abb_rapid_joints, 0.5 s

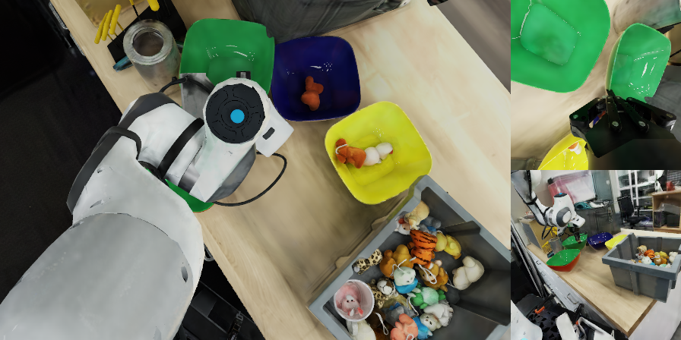R joints -6 20 19 -129 9 169 54, 611 146 124, 31 22 -93, 74 55 38, 3. Camera 394 -31 863, 15 11 -98, 58 -82 0
MoveAbsJ [-6.4,20.0,18.6,-129.5,8.5,169.4,54.3], vmax, fine, tool0;
g_MoveTo 2.7;

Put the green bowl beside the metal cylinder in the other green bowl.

MoveAbsJ [-12.7,3.0,22.9,-137.3,19.9,159.2,44.2], vmax, fine, tool0;
g_MoveTo 0.0;
